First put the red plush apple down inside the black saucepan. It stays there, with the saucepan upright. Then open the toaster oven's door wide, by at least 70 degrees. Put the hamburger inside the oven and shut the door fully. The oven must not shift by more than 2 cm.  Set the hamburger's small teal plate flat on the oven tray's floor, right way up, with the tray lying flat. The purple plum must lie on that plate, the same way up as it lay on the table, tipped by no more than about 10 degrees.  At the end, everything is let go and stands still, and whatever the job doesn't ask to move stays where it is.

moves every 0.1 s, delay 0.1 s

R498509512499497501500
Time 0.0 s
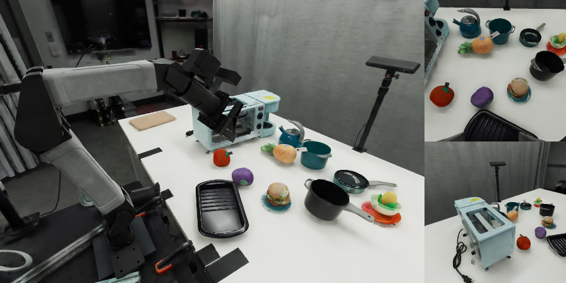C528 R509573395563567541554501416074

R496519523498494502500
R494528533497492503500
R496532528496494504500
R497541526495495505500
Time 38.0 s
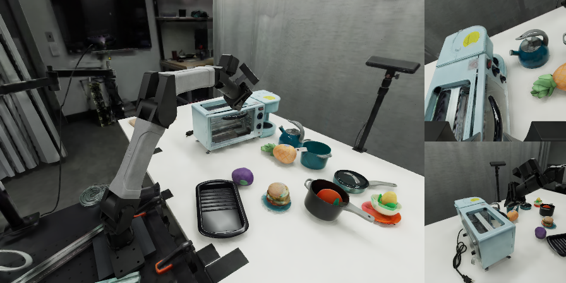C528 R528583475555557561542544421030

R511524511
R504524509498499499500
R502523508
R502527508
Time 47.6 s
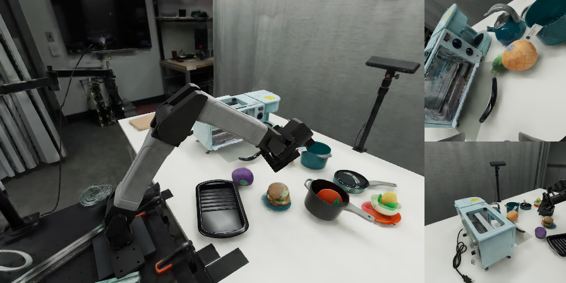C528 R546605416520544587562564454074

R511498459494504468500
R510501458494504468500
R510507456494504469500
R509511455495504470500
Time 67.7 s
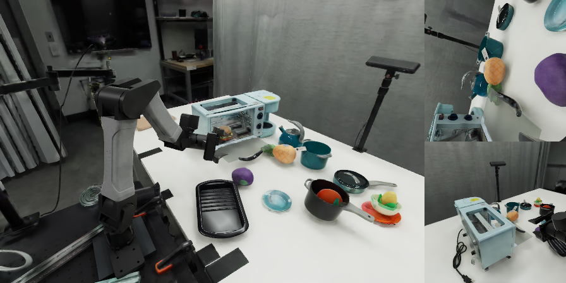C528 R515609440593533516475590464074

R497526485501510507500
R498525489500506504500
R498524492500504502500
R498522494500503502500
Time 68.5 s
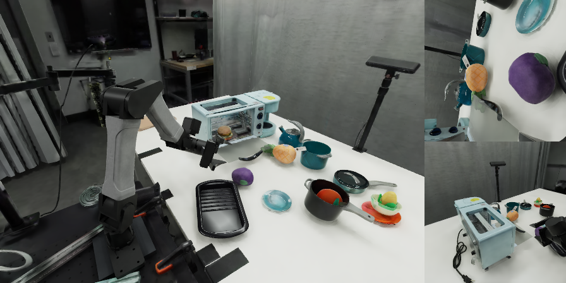C528 R514617438592539509466587465074

R498510496502502499500
R498507496503502499500
R498507496503502499500
R498507496503502499500
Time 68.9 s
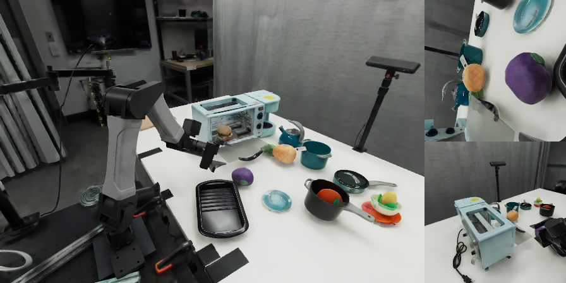C528 R515618438592539508466587465074

R498507496503502499500
R498507496
R498505496
R500501498
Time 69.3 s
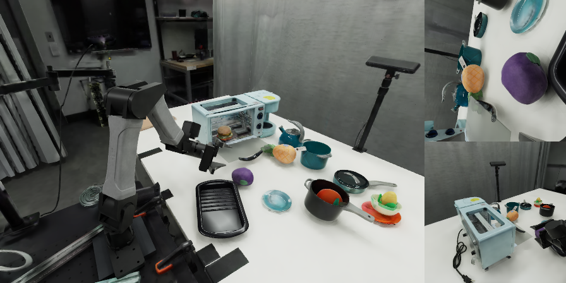C528 R514620437592538508466588467074

hold
hold
hold
hold
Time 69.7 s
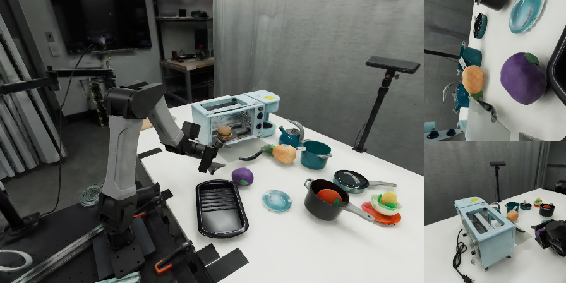C528 R514619437592537508467589468074

hold
R506502503
R513502507
R517502512
R520497518
R520492519
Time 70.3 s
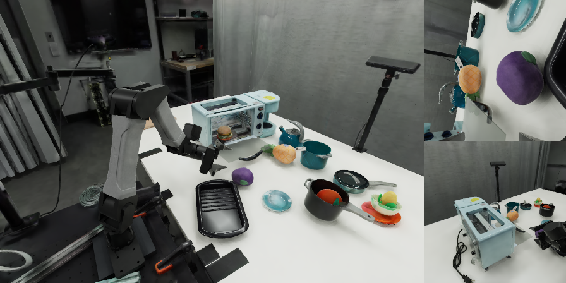C528 R516622438592538507466588468074

R518493518
R511490514
R506487512498497501500
R503476513498497501500
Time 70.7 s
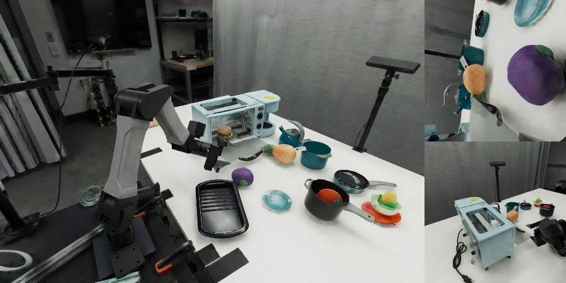C528 R519620442593537507467589469074

R502464516499497501500
R500453519500496501500
R498441522503495499500
R495435527509489497500
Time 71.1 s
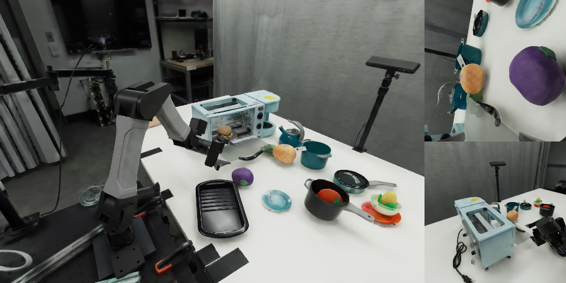C528 R520619442591540504464586463074

R492433532514482496500
R489436537518476496500
R487438541521472496500
R486441543523469496500
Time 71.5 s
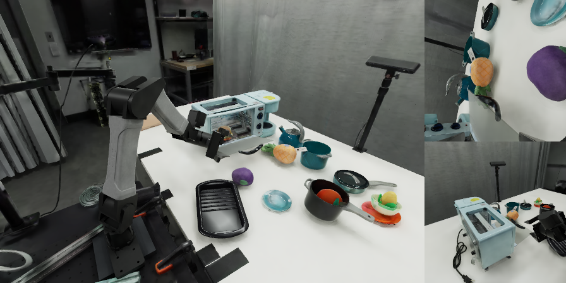C528 R518612445590541516468586461074

R484441546525467495500
R486442542523473494500
R484437543525473493500
R487436538523478493500
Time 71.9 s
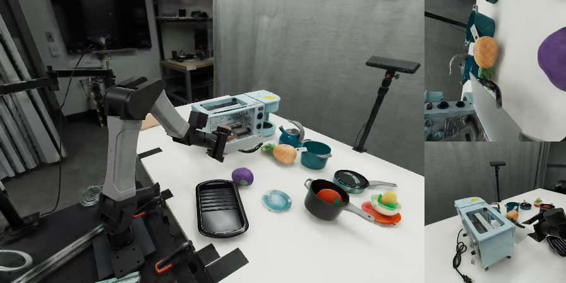C528 R515612450584543534471587460074

R489437534522482493500
R487433536524479492500
R489434534524481492500
R490434532523484492500
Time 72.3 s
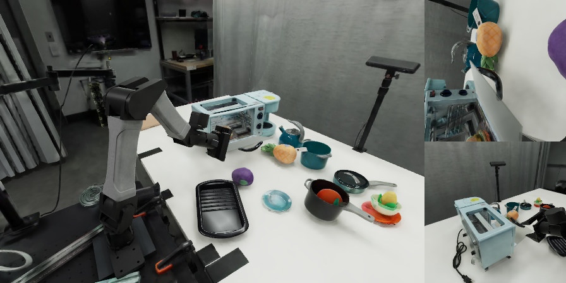C528 R514612452579543544474588461074

R488433534525480492500
R489434532525481492500
R490435530524483492500
R488435532525479491500
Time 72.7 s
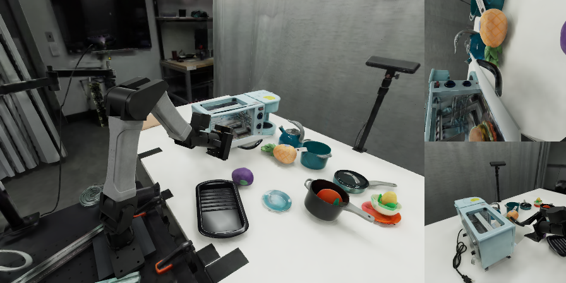C528 R512611454575542552476590463074

R485434535526474491500
R486436533525477491500
R485439534526474491500
R483443534525472491500
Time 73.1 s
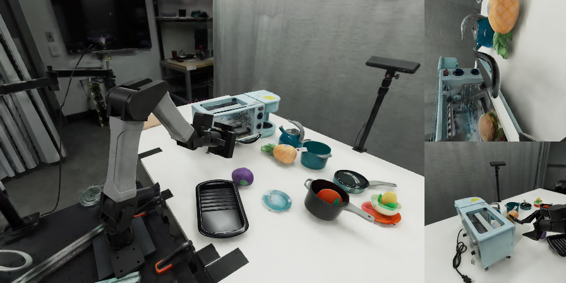C528 R510606458566536566481593469074

R482447534525469491500
R482450532521474492500
R481449532518479492500
R479448531516483492500
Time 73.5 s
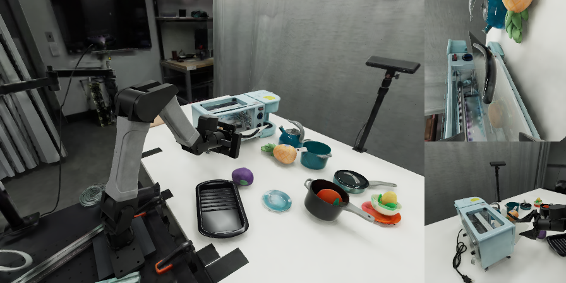C528 R509605462556529578484596475074

R480449530516485492500
R480451530515486492500
R481453530514487493500
R482454529513488493500
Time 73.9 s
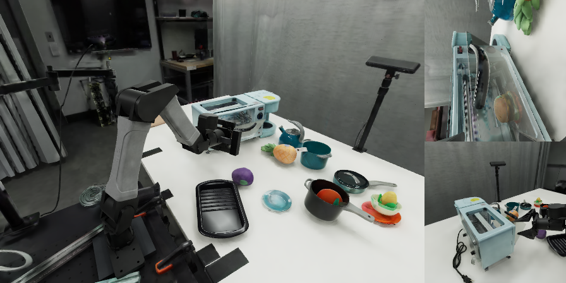C528 R507602465552526581487597478074

R483457526512489494500
R486460522512490494500
R488462518511491495500
R489462517511491495500
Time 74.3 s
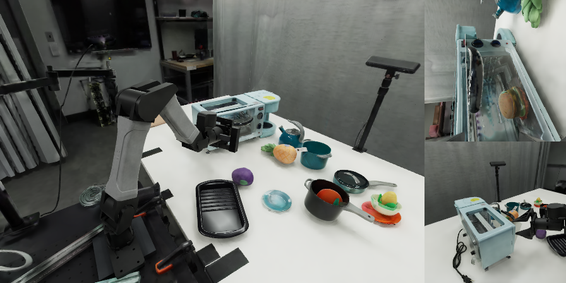C528 R506601467551524583488597479074

R489462517511491495500
R489463517511491495500
R490464515511492495500
R493470511509494495500
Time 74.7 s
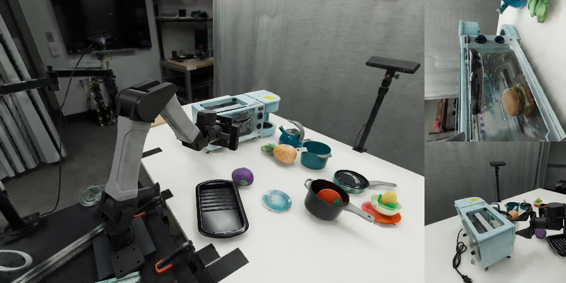C528 R504596470547519586491598483074

R497482504505497497500
R501499497
R502501497
R502501497
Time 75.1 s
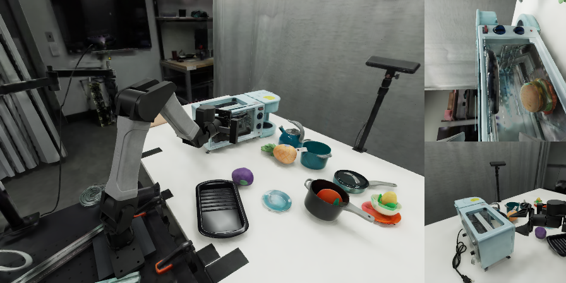C528 R503591472544513589494599488074

R501501497
R501501497
R501501497
R501501498
R501501498
R502501498
R501501498
R509502485
R516501472
R516502470
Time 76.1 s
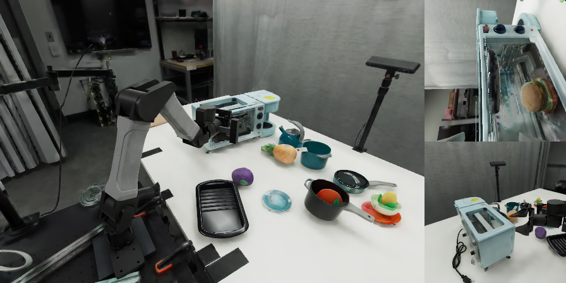C528 R504589471543512590495599490074

R521511463496502501500
R519521462492501502500
R514527464490500503500
R515530461487499502500
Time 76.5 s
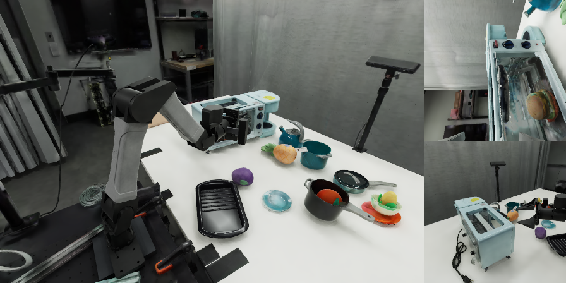C528 R512586460545509589496600492074

R515534460484497502500
R515540457480497503500
R509542467482497505500
R506545467481497507500
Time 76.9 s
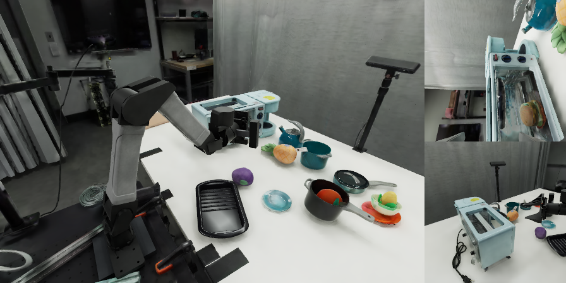C528 R519586448545512588501599486074

R506545466480496507500
R510544460479496507500
R510537466483498506500
R511533466483498505500
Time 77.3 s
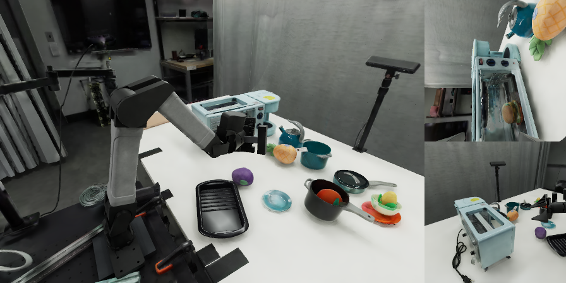C528 R524592438542524587500597474074

R510530466483496504500
R513529461482495503500
R510526467485497503500
R509529465485497504470
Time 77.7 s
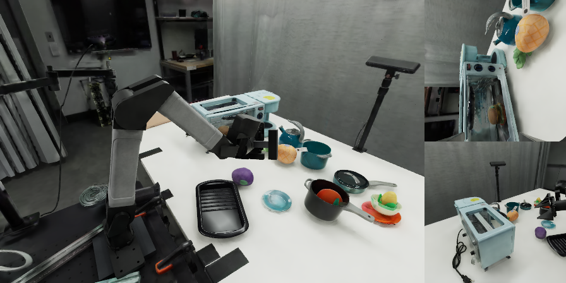C528 R530594428541531586503594465074

R507534465484496506470
R510534461482495506484
R508533467485497506505
R507541465484497508500
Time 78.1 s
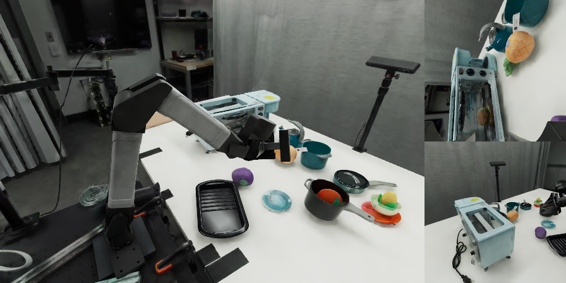C528 R536593419541536584509590457044

R504551464483496511500
R507555460482496511500
R504551466485498511500
R502552464485498511500
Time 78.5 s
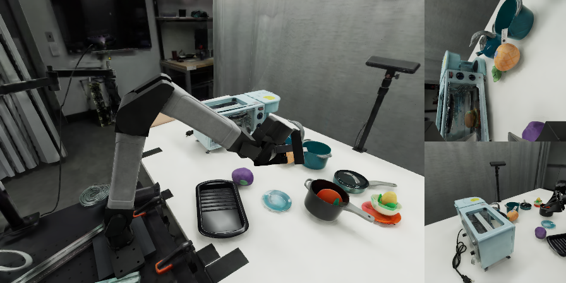C528 R541598409541544580511585448044

R501553465485496512500
R506554461484496511500
R502550466486497511500
R499551465486497511500
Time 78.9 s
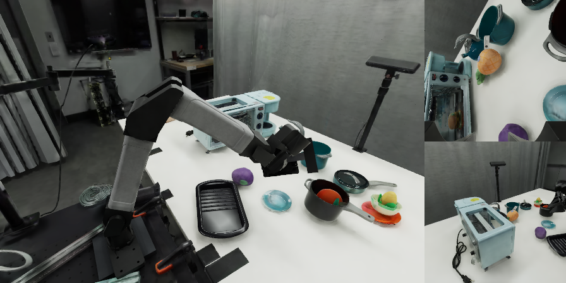C528 R547603400540551576512579441044

R499552464486496511500
R503553462485496511500
R500549465487497511500
R496548468487498512500
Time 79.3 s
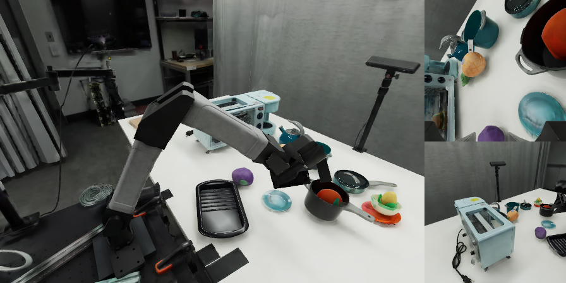C528 R552608392538557573515574435044

R492546473488498512500
R493545475488498512500
R493544475488499512500
R493543475489500512500
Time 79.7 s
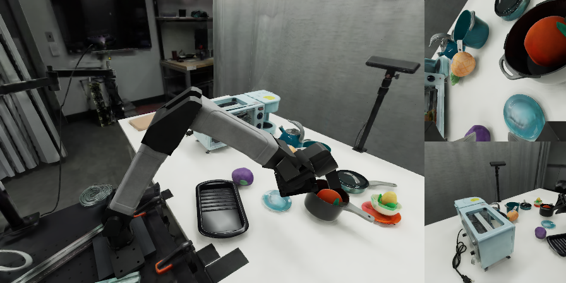C528 R554611387536560571517571432044

R492542477490500512500
R491541479490500512500
R490541481490501512500
R490540481491501512500
